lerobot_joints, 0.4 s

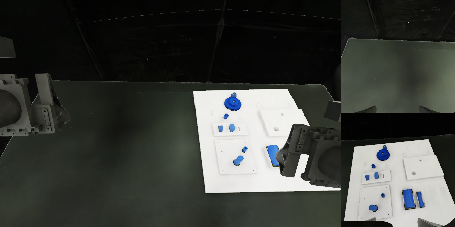R joints -6 54 48 -37 0 1, 261 -280 169, 73 -8 -68, -12 -99 -1, 72. L joints 1 71 72 -42 1 0, 330 253 234, 75 0 -67, 1 -100 1, 73. Camera 136 -12 539, 56 1 -83, 0 -100 -2
{"right_j1.pos": -6.4, "right_j2.pos": 53.7, "right_j3.pos": 48.3, "right_j4.pos": -37.2, "right_j5.pos": 0.1, "right_j6.pos": 0.7, "right_grip.pos": 97, "left_j1.pos": 0.9, "left_j2.pos": 71.1, "left_j3.pos": 71.6, "left_j4.pos": -42.4, "left_j5.pos": 0.8, "left_j6.pos": -0.2, "left_grip.pos": 98}

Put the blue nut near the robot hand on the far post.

{"right_j1.pos": -6.7, "right_j2.pos": 55.6, "right_j3.pos": 47.1, "right_j4.pos": -37.7, "right_j5.pos": 0.4, "right_j6.pos": 0.1, "right_grip.pos": 100, "left_j1.pos": 0.9, "left_j2.pos": 71.1, "left_j3.pos": 71.6, "left_j4.pos": -42.4, "left_j5.pos": 0.8, "left_j6.pos": -0.2, "left_grip.pos": 98}
